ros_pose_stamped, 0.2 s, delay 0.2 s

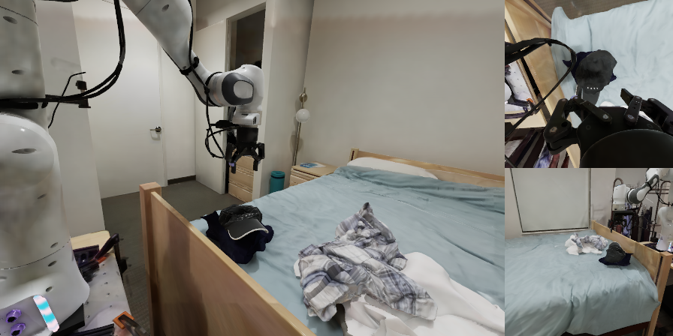R 535 38 283, -1 0 -100, 99 -10 -1, 88. Camera 90 -509 487, 64 73 -26, 76 -64 7
pose: {position: {x: 0.5350, y: 0.0379, z: 0.2829}, orientation: {x: -0.742, y: -0.670, z: 0.001, w: 0.004}}
gripper: {position: 0.0884}

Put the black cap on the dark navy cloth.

finished: true
